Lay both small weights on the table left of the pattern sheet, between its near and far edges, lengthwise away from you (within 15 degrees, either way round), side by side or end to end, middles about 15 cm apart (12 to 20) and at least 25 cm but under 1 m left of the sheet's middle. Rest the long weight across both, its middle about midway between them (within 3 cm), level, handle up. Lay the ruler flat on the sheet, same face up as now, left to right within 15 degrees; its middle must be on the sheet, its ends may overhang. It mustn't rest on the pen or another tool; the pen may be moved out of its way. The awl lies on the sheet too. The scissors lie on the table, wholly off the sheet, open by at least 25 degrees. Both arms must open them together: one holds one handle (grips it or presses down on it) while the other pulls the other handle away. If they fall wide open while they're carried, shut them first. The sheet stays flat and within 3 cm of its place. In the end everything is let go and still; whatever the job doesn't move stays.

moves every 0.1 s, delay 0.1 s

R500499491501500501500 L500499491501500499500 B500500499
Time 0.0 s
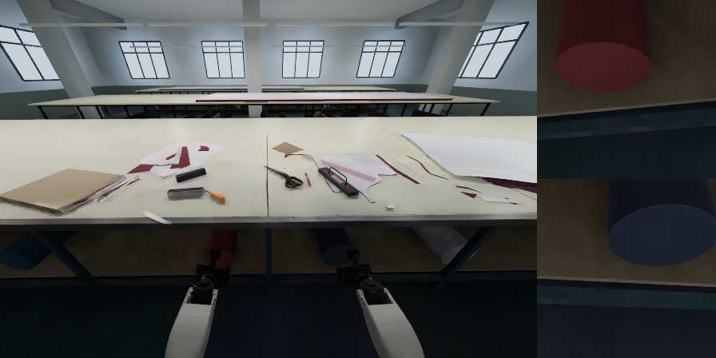C532 R591691364507561579599486502089e583661211 L443690362489561578599516501089e454661210 E500531

R500497483 L499498481501500498500
R501496464502500503500 L499496463502500496500
R500497451502500505500 L497496449502500495500
R500487442503501506500 L498486440503500493500
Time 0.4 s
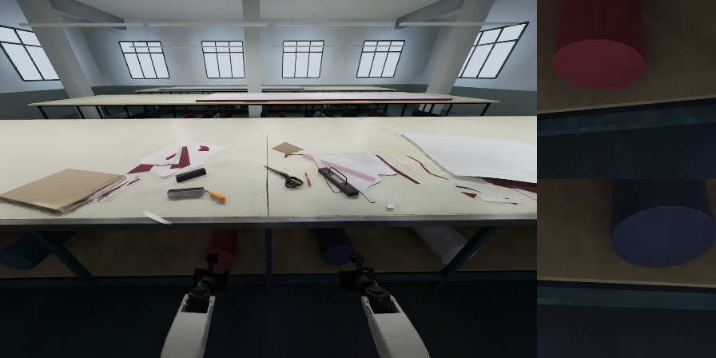C532 R592688356505558581599489502089e583660203 L443688354492560580599513500089e454660202 E500531

R498478439503500507500 L500477438504500492500
R497464452504500506500 L500464451505500493500
R500458462504500505500 L501458461505500494500
R500467477502500503500 L500466476504500496500
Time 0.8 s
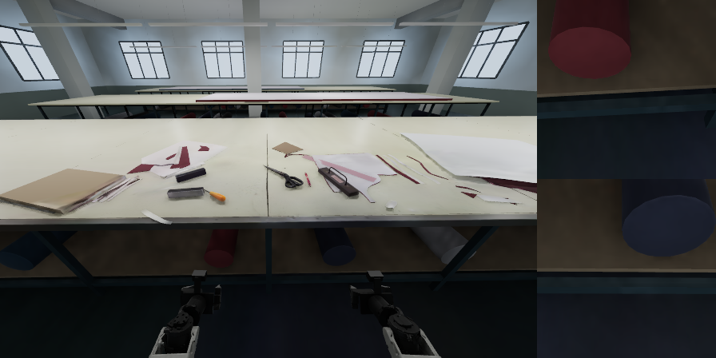C532 R592677336501554584600497501089e582658184 L443678334498556583600503500089e455658182 E500531

R499478488501500502500 L500476487502500498500
R499490496 L499490494
R499497498 L499496497
L498499498
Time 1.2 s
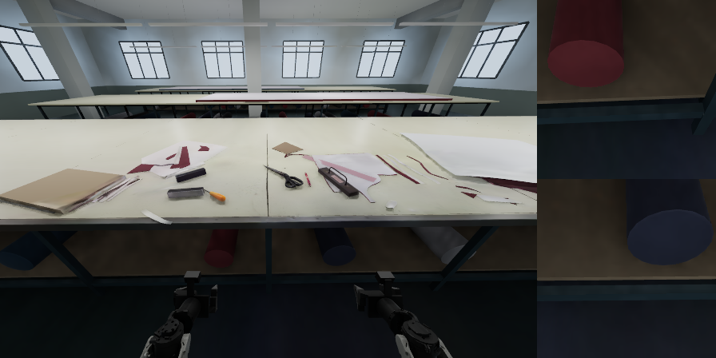C532 R591668332499552585600499501089e582656178 L444669330500553585600500500089e456656177 E500531

R501502499 L498501498
R501502500 L498500499
hold
hold
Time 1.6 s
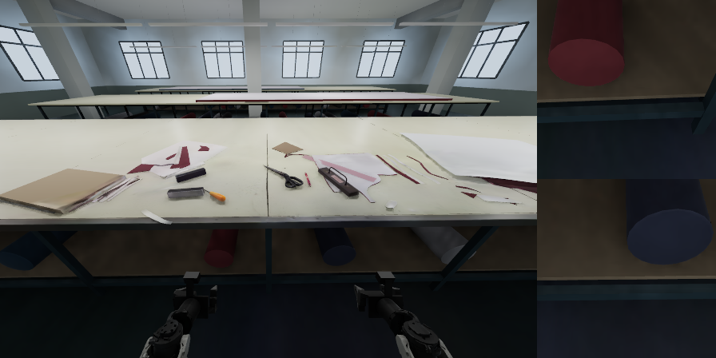C532 R591668332499552585600499501089e582656178 L443669330500554584600500500089e456656177 E500531

R500494500e499493500 L500493500e501493499
R500486500e499486500 L500486500e501486499
R500480500e499480500 L499480500e500480499
R500477501e500478500 L500477500e500478499
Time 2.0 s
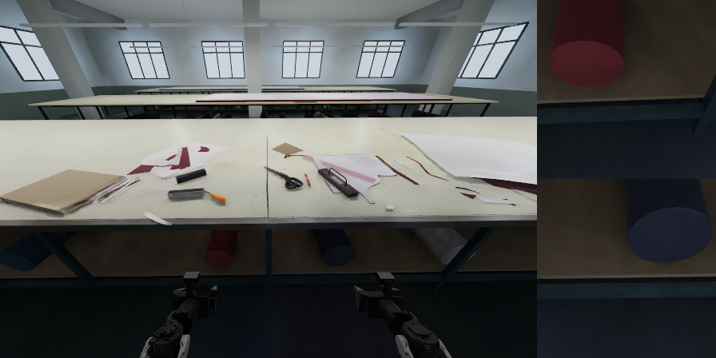C532 R591669332499553585600500501089e581655178 L443668330500554584600500500089e456655177 E500531

R500476501e500478500 L500477500e500477499
R501476501e500478500 L500477500e500477499
R501477500e500477500 L500478500e500477499
R500477500e500477500 L500478500e500477499
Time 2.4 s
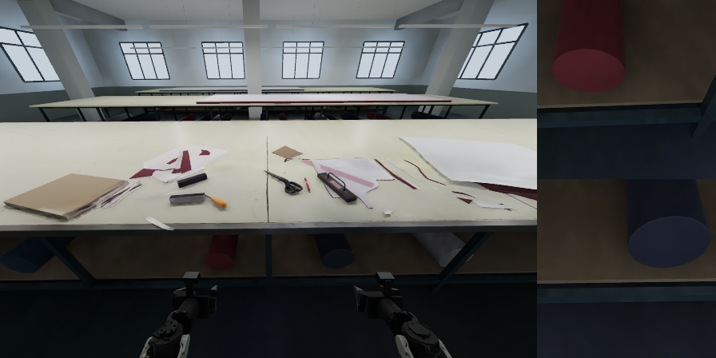C531 R592665335501553585600500499089e579652182 L444665336502554584600500498089e454652183 E500531

R500476500e500478500 L500478500e500478499
R500476501e500478500 L500478500e500478500
R500477501e500478500 L500478500e500478500
R500477500e500477500 L500477500e500477500
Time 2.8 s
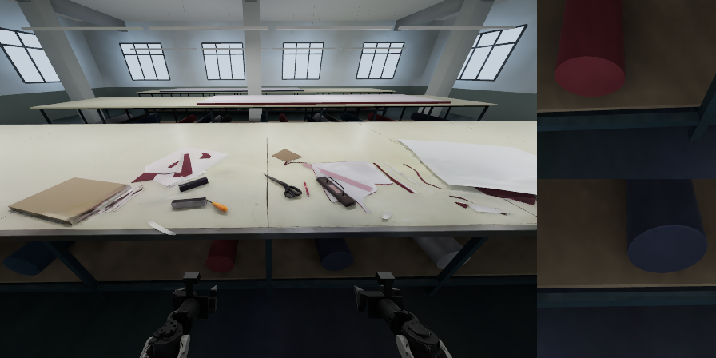C531 R585666334500553585600500500089e573652181 L437665335501554584600500499089e447652181 E500531

R500477500e500477500 L500477500e500477500
R500477501e500477500 L500477500e500477500
R500477501e500478500 L500478500e500478500
R500476500e500478500 L500478500e500478500
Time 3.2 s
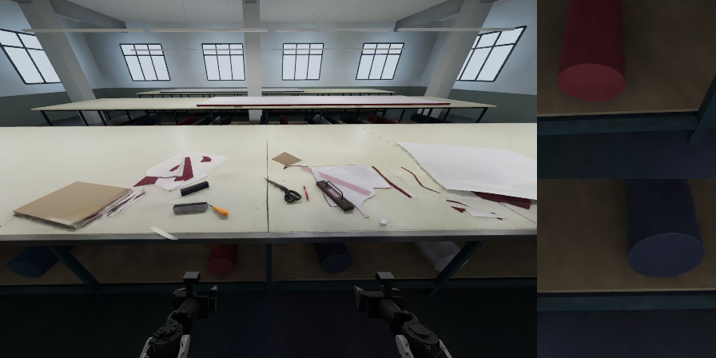C531 R591665333500553585600500500089e579652180 L442665332501554584600500499089e454652179 E500531

R500477500e500478500 L500478500e500478500
R500477501e500477500 L500477500e500477500
R500476501e500477500 L500477500e500477500
R500476500e500477500 L500477500e500477500
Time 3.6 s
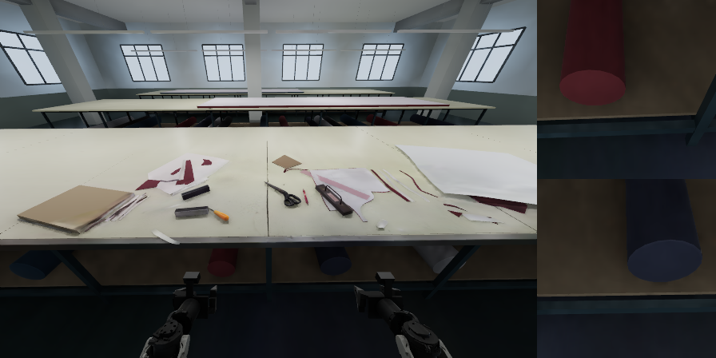C532 R586668335500553585600500500089e574655181 L438668335501554584600500499089e449655182 E500531

R500477500e500477500 L500477500e500478500
R500477500e500478500 L500478500e500478500
R500477501e500478500 L500477500e500477500
R500477501e500477500 L500477500e500477500
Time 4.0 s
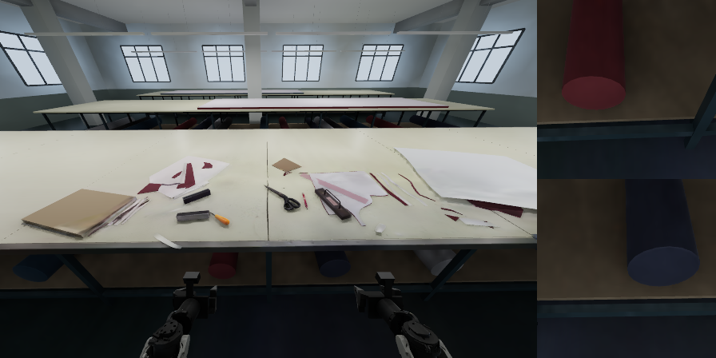C531 R585660334500553585600500500089e573647180 L437660334501554584600500499089e447646181 E500531

R500477501e500477500 L500477500e500477500
R500476500e500477500 L500478500e500478500
R500477500e500478500 L500478500e500478500
R500477500e500478500 L500478500e500478500
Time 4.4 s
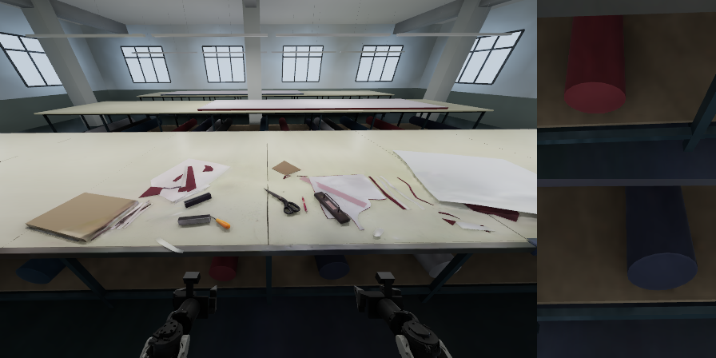C531 R583666331501553585600500499089e569653178 L434666332502554584600500498089e444653179 E500531

R500477500e500477500 L500478500e500477500
R500477500e500477500 L500477500e500477500
R500477501e500477500 L500477500e500477500
R500477501e500478500 L500478500e500477500
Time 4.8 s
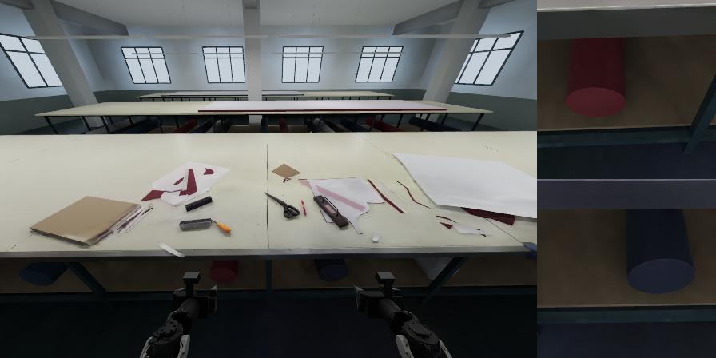C531 R589665336500553585600500500089e577652183 L441665335501554584600500499089e452652182 E500531

R500477500e500478500 L500478500e500478500
R500477500e500477499 L500478500e500478500
R500477500e500477500 L500477500e500477500
R500477500e500477500 L500477500e500477500
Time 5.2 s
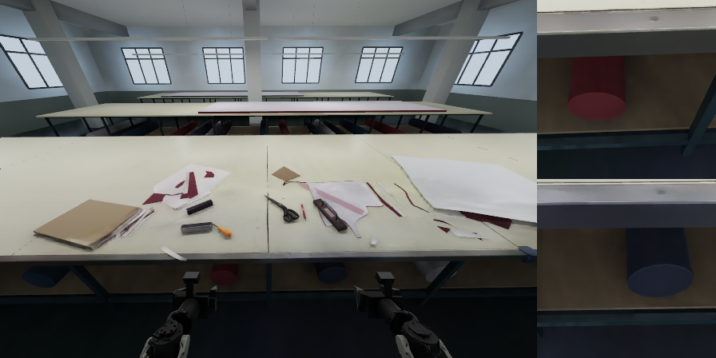C531 R590664335501553585600500499089e577651182 L441664336501554584600500498089e451651182 E500531

R500477500e500477500 L499477500e500477500
R500477501e500478500 L500478500e500478500
R500477500e500478500 L500478500e500478500
R500477500e500478500 L500478500e500478500
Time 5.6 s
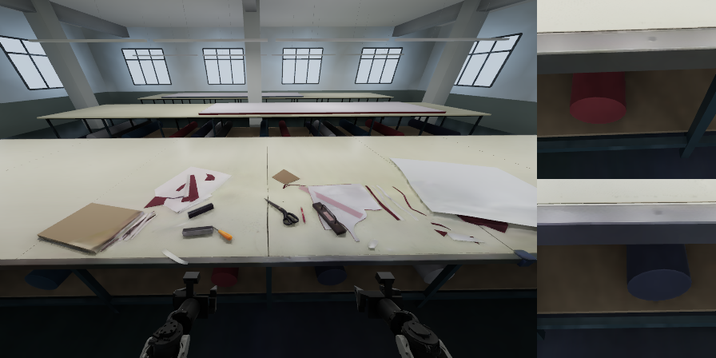C531 R588664332501553585600500499089e575651179 L440664333502554584600500498089e449651180 E500531

R500477500e500477500 L500477500e500477500
R500477500e500477500 L500477500e500477500
R500478500e500478500 L500478500e500478500
R500485500e500485500 L500485500e500485500
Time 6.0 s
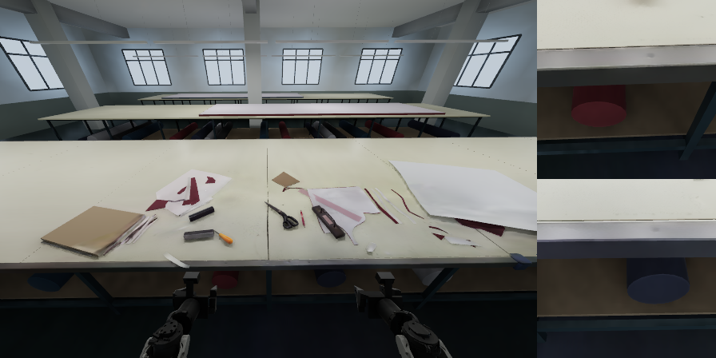C531 R591665334500553585600500501089e580653181 L443665333500554584600500500089e455653180 E500531

R500492501e500492500 L499492500e500492500
R500497500e500497500 L500497500e500497500
Re500498499 Le500499500
Re500499499 Le500499500
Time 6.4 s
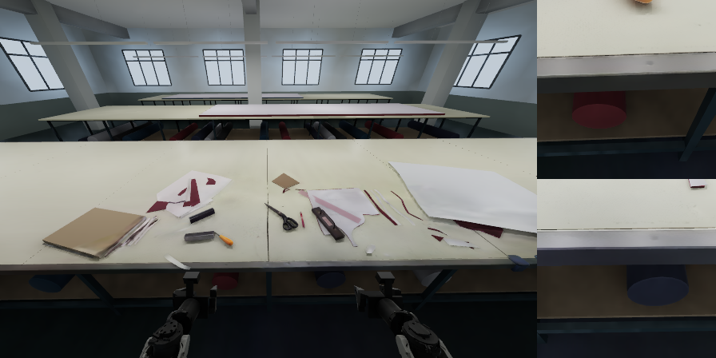C531 R590666333500553585600500500089e578653180 L442666333501553584600500499089e452653180 E500533

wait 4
E501602
E501602
E501559
E500511
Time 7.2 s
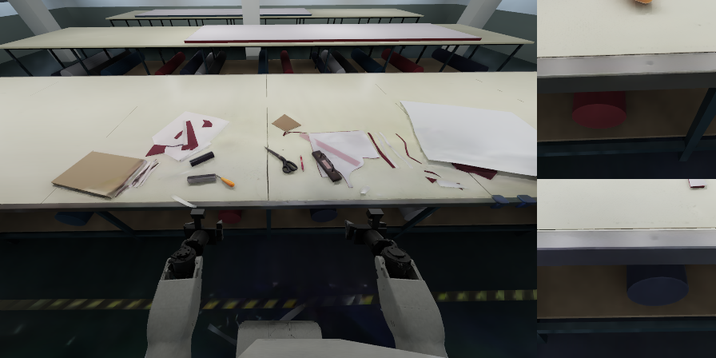C549 R588660333500553585600500500089e576647180 L439660333501553584600500499089e450647180 E500550

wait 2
B505500500
B510500500
B514500500
B518500500
